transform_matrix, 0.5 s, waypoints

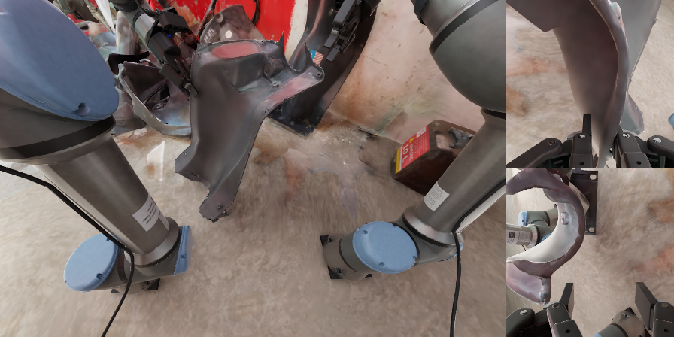R 491 -263 449, -48 55 -68, 43 -53 -73, 57. L 437 137 362, -57 -57 -59, -82 45 35, 17. Camera -52 -5 659, 55 -5 -83, -5 -100 2
right matrix: 0.761 0.434 -0.483 0.491 0.649 -0.530 0.546 -0.263 -0.019 -0.729 -0.684 0.449; gripper: 0.057
left matrix: -0.062 -0.820 -0.569 0.437 -0.683 0.451 -0.574 0.137 0.727 0.353 -0.588 0.362; gripper: 0.017

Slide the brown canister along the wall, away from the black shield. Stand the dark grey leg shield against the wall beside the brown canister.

right matrix: 0.807 0.303 -0.506 0.487 0.590 -0.395 0.704 -0.176 0.014 -0.868 -0.497 0.485
left matrix: -0.113 -0.844 -0.524 0.409 -0.604 0.477 -0.638 0.175 0.789 0.245 -0.564 0.370; gripper: 0.000
